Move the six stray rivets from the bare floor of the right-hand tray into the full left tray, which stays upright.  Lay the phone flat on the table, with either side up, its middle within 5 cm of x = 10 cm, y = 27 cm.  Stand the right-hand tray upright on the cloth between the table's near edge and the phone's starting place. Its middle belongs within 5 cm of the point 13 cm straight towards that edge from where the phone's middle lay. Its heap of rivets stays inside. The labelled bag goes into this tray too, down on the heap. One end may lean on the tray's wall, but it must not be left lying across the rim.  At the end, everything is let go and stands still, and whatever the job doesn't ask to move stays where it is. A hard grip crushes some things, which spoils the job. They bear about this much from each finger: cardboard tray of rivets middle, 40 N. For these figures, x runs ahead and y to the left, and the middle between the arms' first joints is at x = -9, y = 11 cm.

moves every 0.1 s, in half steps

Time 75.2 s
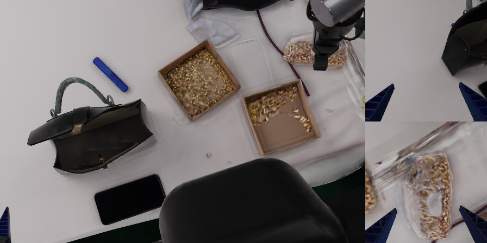C580 R582770341517599498488500401099e603677288 L397726247508559580600499491104e433672142

R503544495e488522499
R502510499
hold
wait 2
R499502502
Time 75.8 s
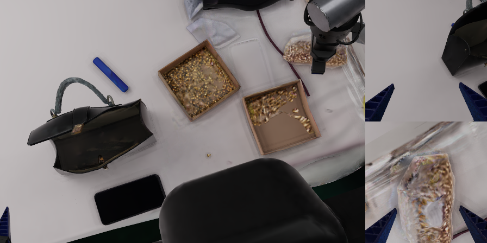C580 R582773341517598498488500401099e602679288 L397726247508559580600499491104e433672142

R500504500
R500504500500500500460
R500502500500500500460
R501502498500500500460
